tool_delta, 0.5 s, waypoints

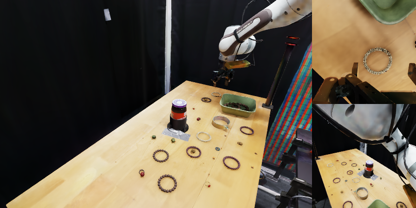R 411 409 946, -1 100 3, -96 0 -29, 80. Camera 484, 0 50 87, 100 1 0

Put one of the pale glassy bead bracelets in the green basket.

R481500567500503500499
